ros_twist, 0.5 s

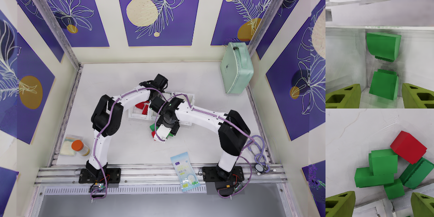R 209 -27 94, 6 12 -99, 45 88 13, 56. L 409 0 54, 34 -22 -91, -92 11 -37, 40. Camera -164 -11 946, 50 0 -86, -1 -100 -1

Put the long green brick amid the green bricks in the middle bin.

right_twist: {linear: {x: 0.000, y: 0.000, z: 0.000}, angular: {x: 0.00, y: 0.00, z: 0.00}}
right_gripper: {position: 0.057}
left_twist: {linear: {x: -0.045, y: 0.115, z: 0.140}, angular: {x: -0.05, y: 0.11, z: 0.29}}
left_gripper: {position: 0.040}
